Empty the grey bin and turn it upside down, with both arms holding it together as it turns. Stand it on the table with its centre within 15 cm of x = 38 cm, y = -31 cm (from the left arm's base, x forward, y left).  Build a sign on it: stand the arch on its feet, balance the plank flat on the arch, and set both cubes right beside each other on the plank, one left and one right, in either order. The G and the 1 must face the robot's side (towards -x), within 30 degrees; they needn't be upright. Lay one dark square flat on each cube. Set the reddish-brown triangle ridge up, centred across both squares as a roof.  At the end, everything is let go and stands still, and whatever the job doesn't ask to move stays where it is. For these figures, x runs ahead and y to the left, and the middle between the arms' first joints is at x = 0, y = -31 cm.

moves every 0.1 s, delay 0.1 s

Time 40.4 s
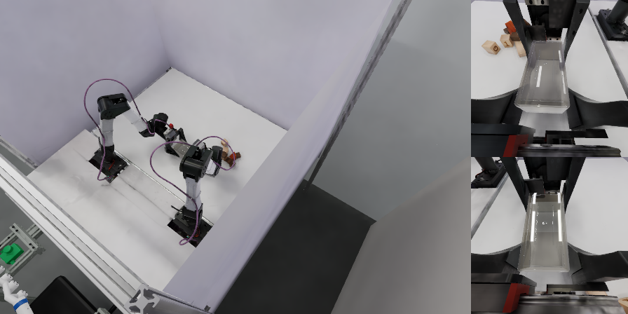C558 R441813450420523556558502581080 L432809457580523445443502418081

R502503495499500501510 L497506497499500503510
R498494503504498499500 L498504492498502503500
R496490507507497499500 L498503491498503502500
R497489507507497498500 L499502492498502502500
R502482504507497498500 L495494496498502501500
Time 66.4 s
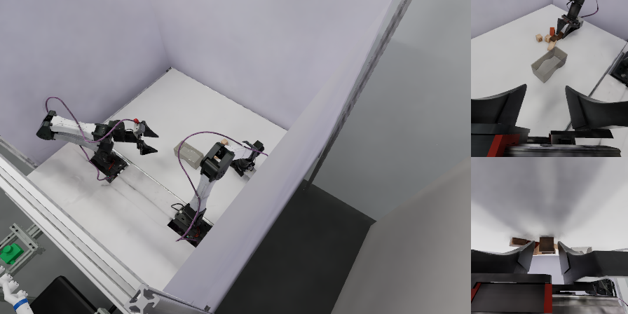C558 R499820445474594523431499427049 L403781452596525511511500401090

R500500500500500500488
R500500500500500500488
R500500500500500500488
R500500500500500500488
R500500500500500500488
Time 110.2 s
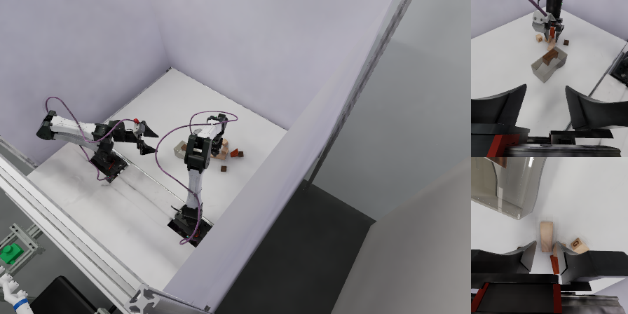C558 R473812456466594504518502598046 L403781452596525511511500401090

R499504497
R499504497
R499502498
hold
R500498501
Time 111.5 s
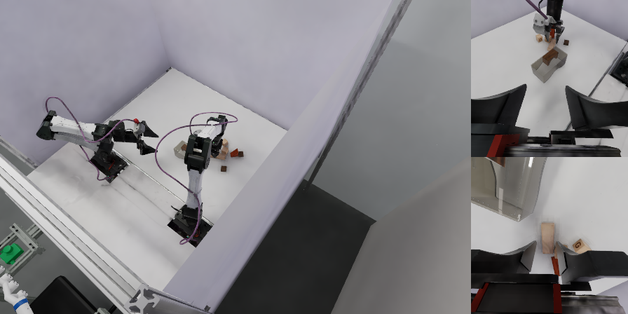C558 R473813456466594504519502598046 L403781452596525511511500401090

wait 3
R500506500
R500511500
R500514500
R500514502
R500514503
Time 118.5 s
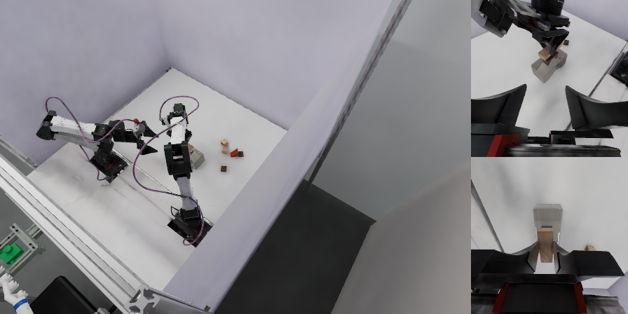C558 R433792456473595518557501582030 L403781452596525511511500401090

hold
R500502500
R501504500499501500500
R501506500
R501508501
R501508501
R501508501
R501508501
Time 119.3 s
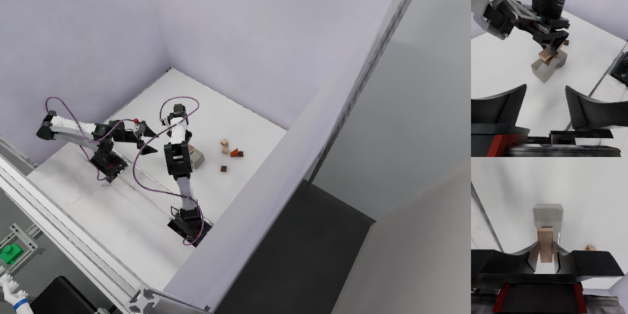C558 R433793456473595518557501582030 L403781452596525511511500401090

R501507501
R501505501
R501504502
R501504501
R501504500
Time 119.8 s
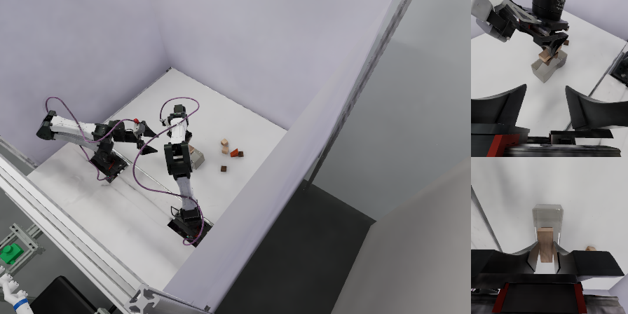C558 R434794456473594518558501582030 L403781452596525511511500401090

R501504500
R501504500
R501504500
R500504500
R500503500
R500503500
R500502500
R500501500
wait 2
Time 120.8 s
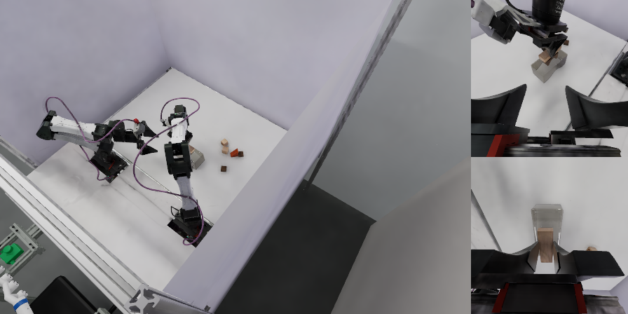C558 R434795456473595518558501582030 L403781452596525511511500401090

hold
R500499500500500500530
R500499500500500500530
R500499500500500500524
hold
hold
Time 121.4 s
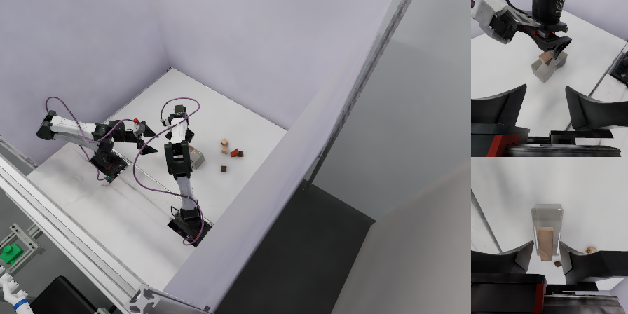C558 R434795456473595518558501582059 L403781452596525511511500401090

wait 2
R500491500
R500483500
R505467502500501500500
R509454504
R523464507499503500494
R534480507497504500494
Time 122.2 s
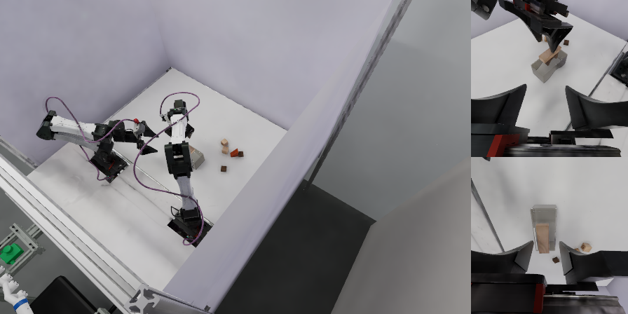C558 R436783460473594523560498580058 L403781452596525511511500401090

R541498505495503500500
R541507507495501500500
R537508511497500501500
R534506514499499501500
R533507516500499502500
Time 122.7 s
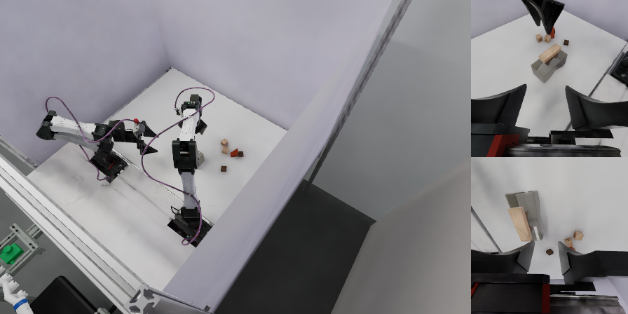C558 R454785465476595520567501574054 L403781452596525511511500401090

R534509515500499502500
R533511515500499502500
R533513515500499502500
R532515516501499502500
R531516515501499502500
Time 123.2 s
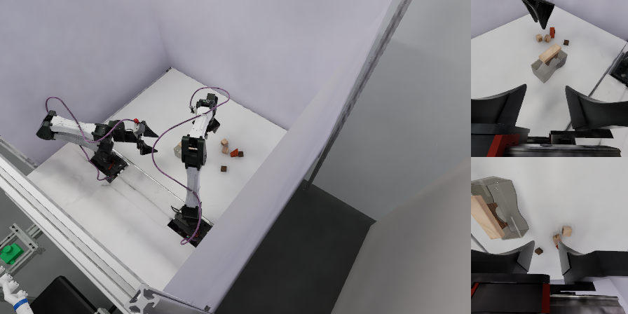C558 R470792471478595521571501571054 L403781452596525511511500401090

R529518514501499502500
R525518514501499502500
R520517513
R514514512501498502500
R508507509502498502500
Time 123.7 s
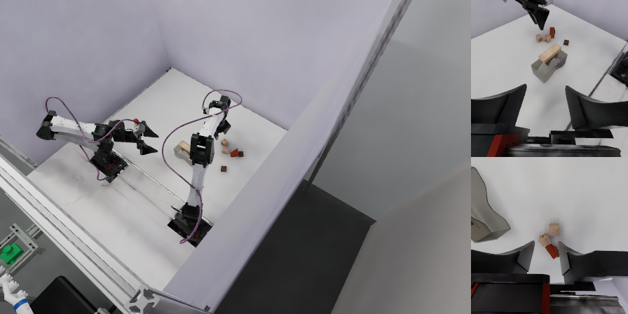C558 R482801476478595521574502568054 L403781452596525511511500401090

R502506505502498502500
R500506504502497502500
R499508504502497502500
R499511504502497502500
R499513502501498503500
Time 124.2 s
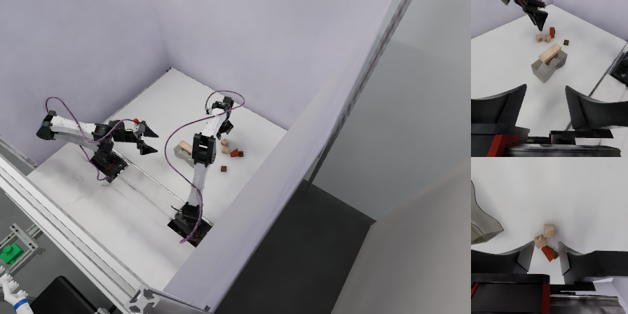C558 R484803477479595522574501567054 L403781452596525511511500401090

R499514503501498503500
R499513503501498502500
R498513503501498502500
R497511502501498502500
R497508502501498502500
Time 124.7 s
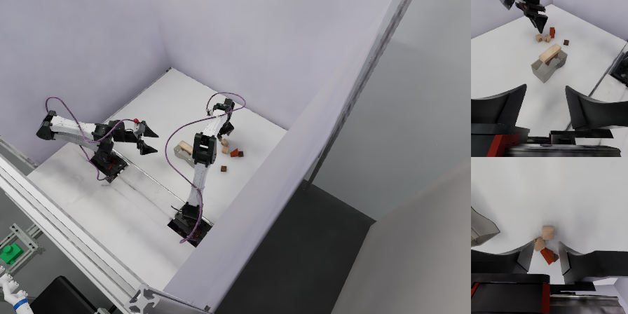C558 R484806478478595522574501567054 L403781452596525511511500401090

R497505502501497502500
R497504502501497502500
R497504501501498502500
R497504501501498502500
R497504501
R497502501
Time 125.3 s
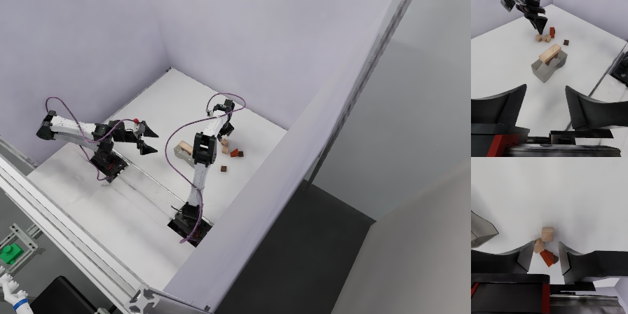C558 R484808478477595522574502568054 L403781452596525511511500401090

R498500501
hold
hold
hold
hold
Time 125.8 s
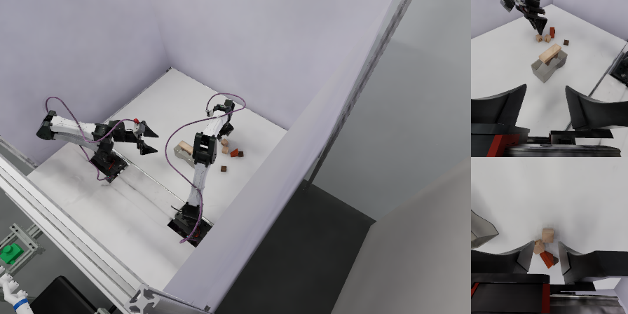C558 R483808478476594523573502568054 L403781452596525511511500401090

R501509500
R502516501
R503520501499501500500
R504515503
R504512503
R503510502
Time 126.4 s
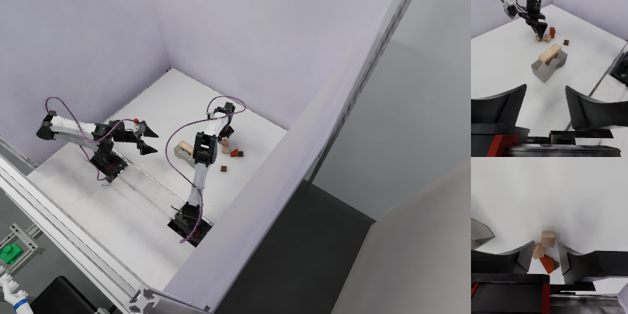C558 R484814478476595522573503568054 L403781452596525511511500401090

R502510501
R501510502
R502507502
R502507502
R501507502
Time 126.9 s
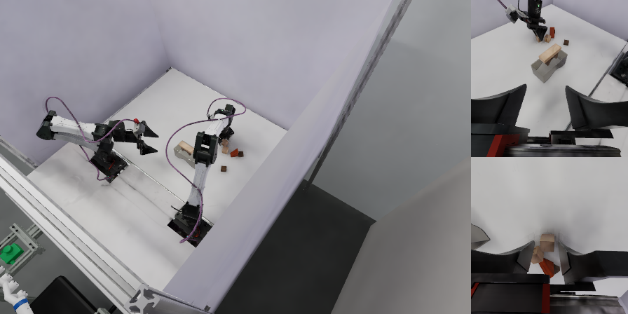C558 R484817478476595522573503568054 L403781452596525511511500401090

R501508501
R501506501
R501504501
R501502500
hold
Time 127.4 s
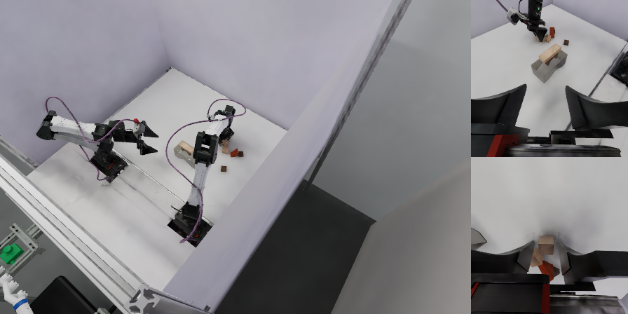C558 R484819478476594522573503568054 L403781452596525511511500401090

hold
hold
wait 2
R501500500500501500494
R501499500500501500494
R501500500500501500488
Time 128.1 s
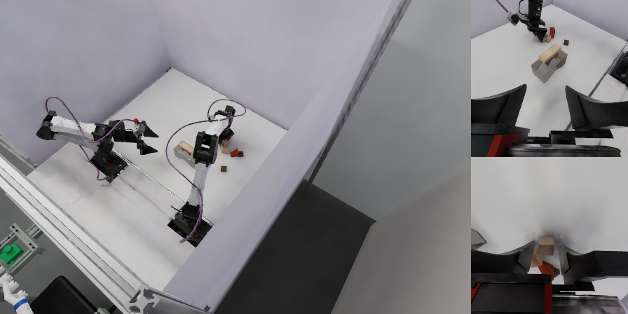C558 R484819478476594522573503568049 L403781452596525511511500401090

R501500500500501500488
R500500500500501500488
R500499500500501500488
R500500500500501500488
R500499500500500500488
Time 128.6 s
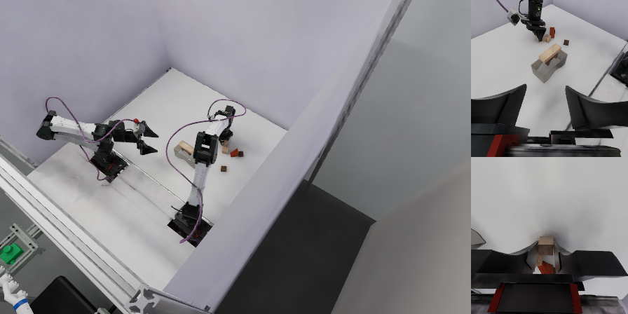C558 R484819478476594522574503568030 L403781452596525511511500401090

R500499500500500500488
R500500500500500500494
R500499500500500500494
R498481499500499500494
R497462498500499500504
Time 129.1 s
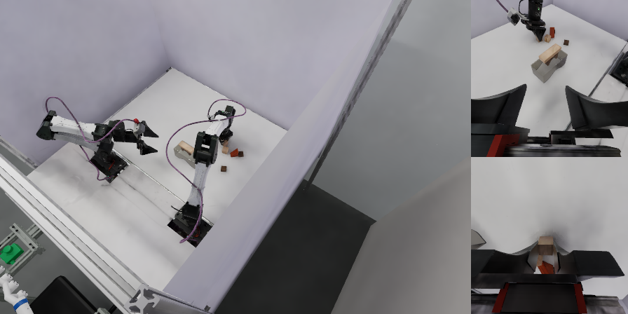C558 R484819478476594522574503568030 L403781452596525511511500401090

R483447493500497500500
R470435489501495499500
R456434480501494500500
R461444484502494499500
R457447481501494499500
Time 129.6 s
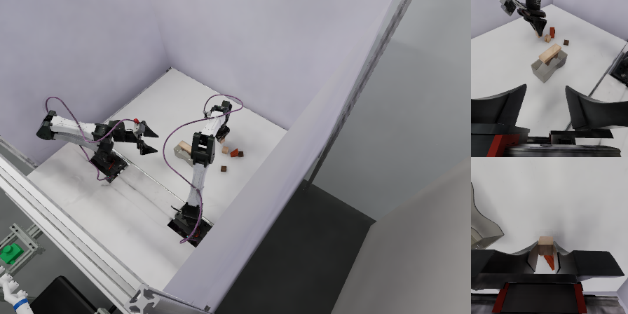C558 R476804475475594521571503571030 L403781452596525511511500401090

R456454479500495500500
R450457472498495500500
R448458472499495499500
R450457474501494499500
R457461477501496499500
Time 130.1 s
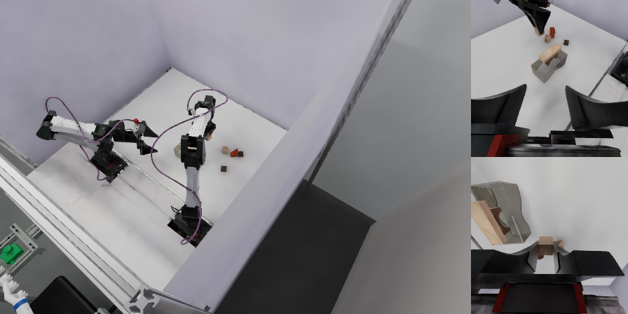C558 R458791469473594519565503576030 L403781452596525511511500401090

R462466477500497499500
R462471477500497499500
R461473476499497499500
R459477475500496499500
R462480477501497499500
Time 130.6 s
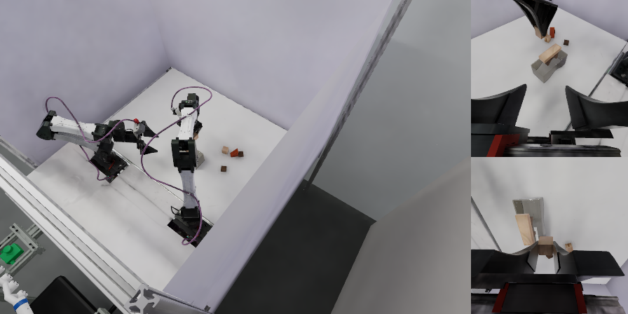C558 R443784464472594517560504580030 L403781452596525511511500401090

R467484478501497498500
R473486484502498499500
R484486491503499499500
R492493495504500499500
R497497499504500499500
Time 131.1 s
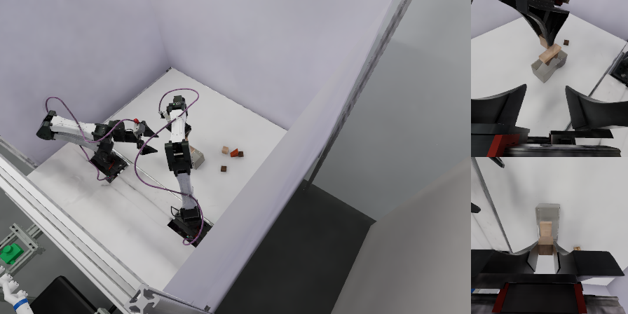C558 R433784457472595513558506581030 L403781452596525511511500401090

R498499499505500499500
R497497502506499499500
R496496503506499499500
R496494504506499500500
R495494503506499500500
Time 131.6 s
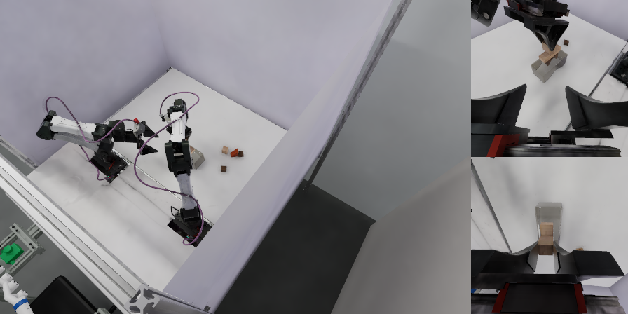C558 R433788456472595512558506581030 L403781452596525511511500401090

R496494502506499500500
R496491502506499500500
R496487503506499500500
R495485503506499500500
R496485502506498500500
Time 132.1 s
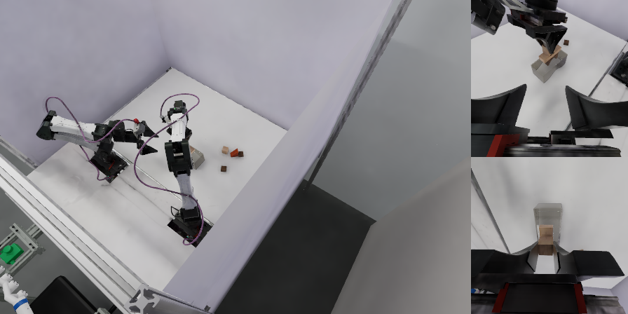C558 R433791457472595513559506581030 L403781452596525511511500401090

R496485502506498500500
R496485502506498500500
R496486501505499499500
R498492501503499499500
hold
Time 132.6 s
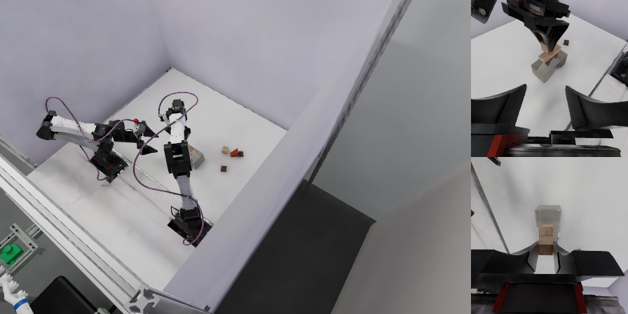C558 R432786457472594517557502582030 L403781452596525511511500401090

R502502501
R502503501
R501502501
R501502501
R501502501
R501502501
R501502501
R500502501
R500502501
R499504501
R499506502
R498508502
R499509502
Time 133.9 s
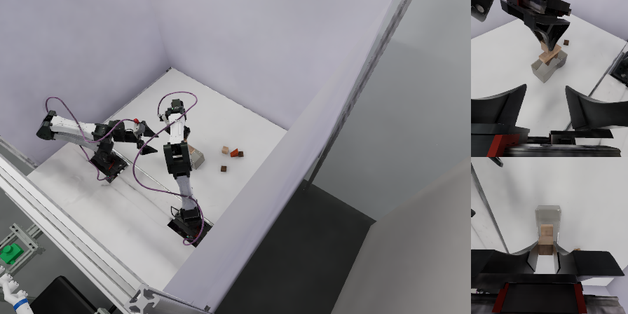C558 R432787457473595518557501582030 L403781452596525511511500401090

R499510501
R500511500
R500512498
R500511498
R500510498
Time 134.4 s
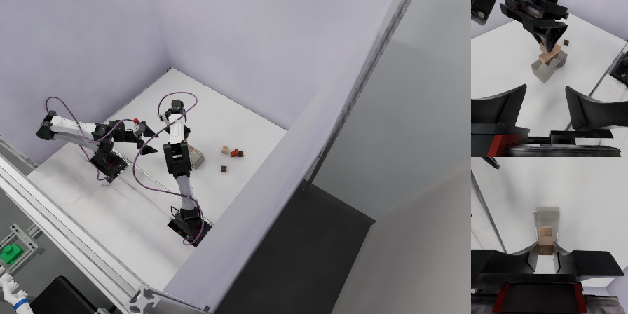C558 R432788458473594518557501582030 L403781452596525511511500401090

R500508498
R500507498
R500508498
R500507497
R500507497
R500504498
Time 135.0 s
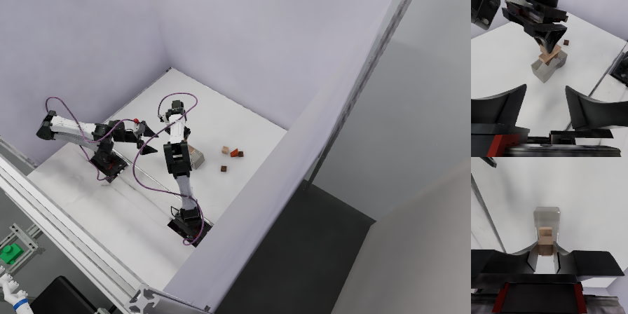C558 R432790457473595518557501582030 L403781452596525511511500401090

hold
hold
hold
hold
R500500500500500499530
R500500500500500499530
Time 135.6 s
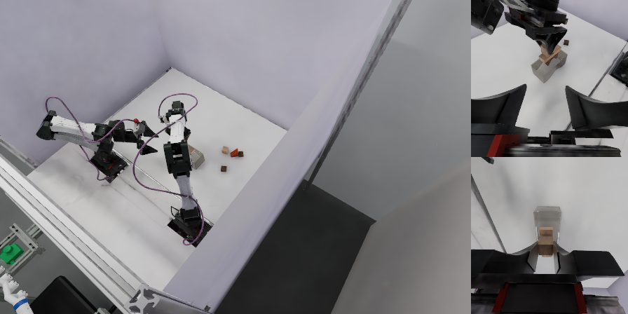C558 R432790457473595517557502582036 L403781452596525511511500401090

R500500500500500499524
hold
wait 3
R500490495497500500500
R501481491495501500500
R507467495497508500500
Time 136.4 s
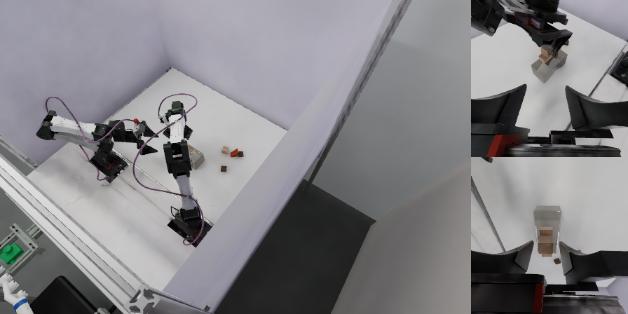C558 R432789457474595516557502582060 L403781452596525511511500401090

R512456499499514500500
R533465505501526501494
R552480510502535501494
R572502510500544501488
R579510511502548500491
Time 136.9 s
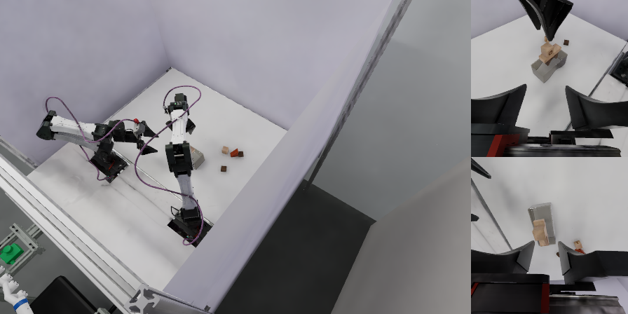C558 R443780461479595524578501562052 L403781452596525511511500401090

R576517511503548500494
R573519512505548500500
R571520515506548500500
R572525516507548500500
R567533515506546499500
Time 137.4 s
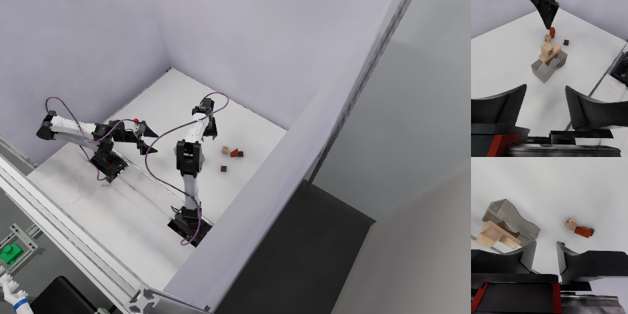C558 R471789463496595532600501508046 L403781452596525511511500401090

R562541513504544500500
R543545507501534500500
R527544502500524500500
R514529500500514499500
R508513502502508499500
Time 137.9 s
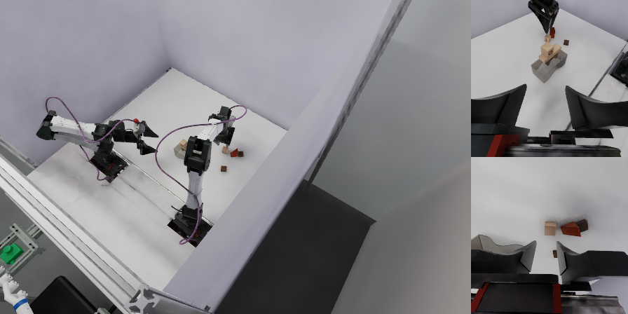C558 R485807462507596528595502469046 L403781452596525511511500401090

R508500505503505498500
R507497504503503498500
R507498502502503498500
R506498501502502498500
R505498500
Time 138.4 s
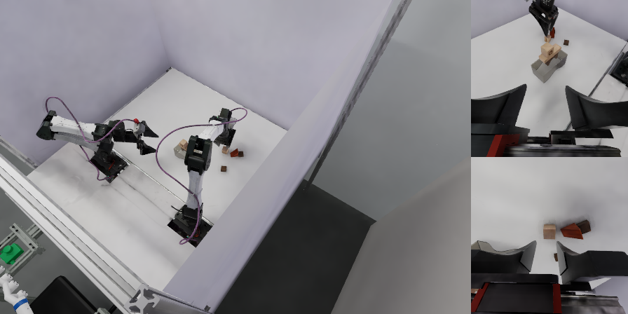C558 R486808464509595530594501467046 L403781452596525511511500401090

R503498499
R502497500
R502495500
R502495500
R501496500
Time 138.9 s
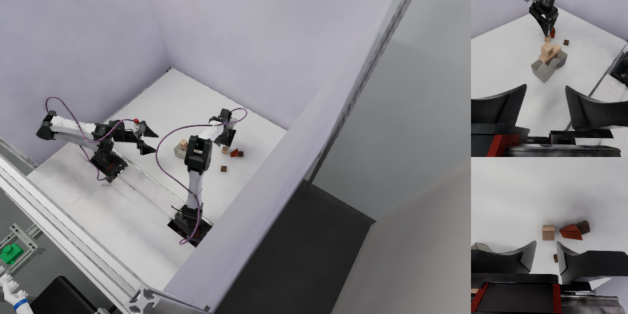C558 R486809464510595530594501466046 L403781452596525511511500401090

R501496500
R500496500
R500496500
R500496500
R500497500
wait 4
R501509501
R503516502499499500500
R504520503499498500500
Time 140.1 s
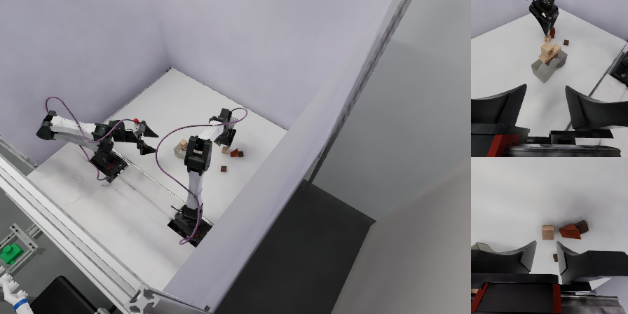C558 R486808464510595530594501466046 L403781452596525511511500401090

R503518503
R502522503
R500525501498498501500
R499527500497498501500
R499528500497498501500
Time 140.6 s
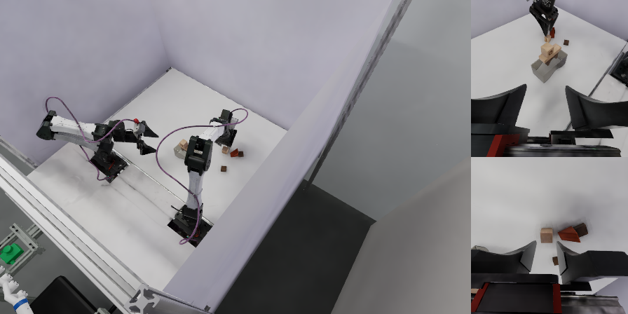C558 R487810465511594533594501465046 L403781452596525511511500401090

R499525500497497501500
R499524501497497501500
R499524500497498501500
R499524500497498501500
R499523499497498501500
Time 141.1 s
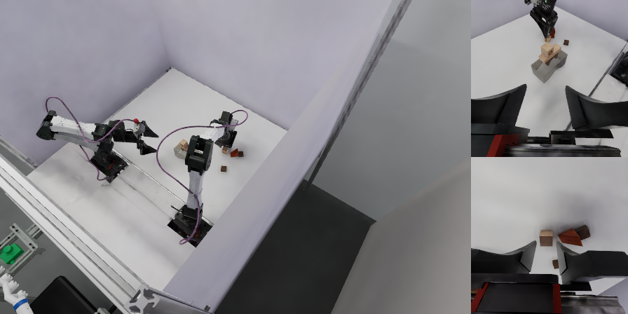C558 R488813465511594533594501466046 L403781452596525511511500401090

R499520499497498501500
R499518500497498501500
R499517499497498501500
R499517499496498501500
R499515498497498501500
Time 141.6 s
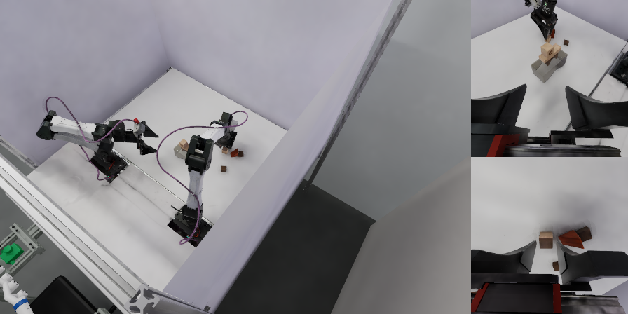C558 R488816465511594532594501466046 L403781452596525511511500401090

R499509499498498501500
hold
R499498502
R499498502
R499498501
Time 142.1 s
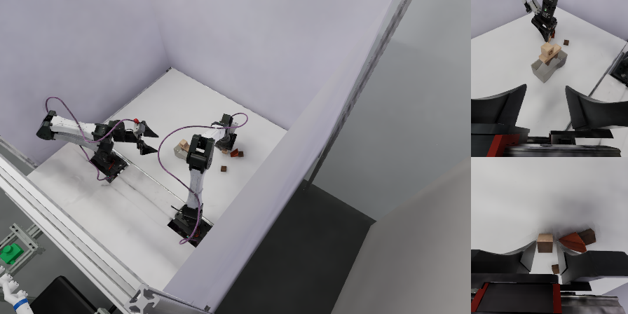C558 R487819464510595530595500468046 L403781452596525511511500401090

R500498501
R500498501
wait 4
R500498501500501500494
R500498501500501500494
R500498501500500500488
R500498501500500500488
R500498501500500500488
R500499501500500500488
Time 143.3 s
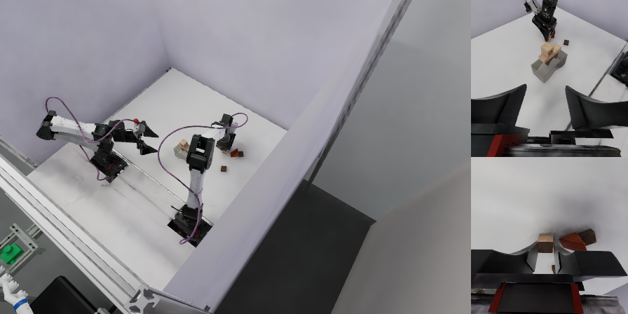C558 R487819464510595530595500468030 L403781452596525511511500401090

R500499501500500500488
R500499500500500500494
R500499500500500500494
R497484494498496501494
R494469489496491502504
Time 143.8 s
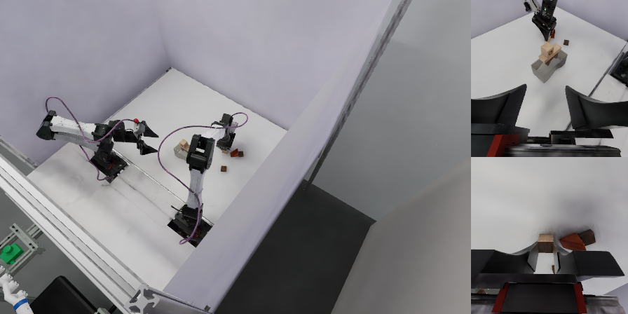C558 R488818465510595530595500468030 L403781452596525511511500401090

R485456488496480502500
R477448487498471501500
R464444483500462501500
R454443480501457501500
R443446478501454501500
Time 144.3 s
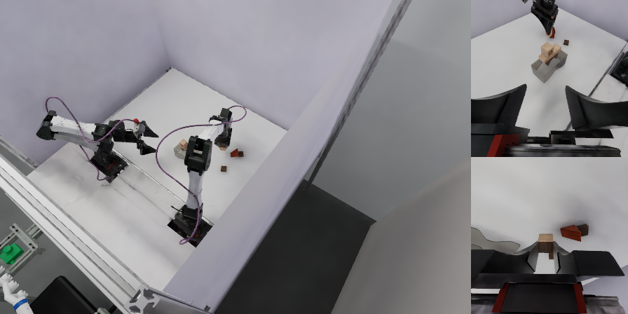C558 R482803461500596529600501496030 L403781452596525511511500401090

R440451477500453501500
R440456475500453501500
R440459474499453501500
R439464475500454501500
R438466476501455501500
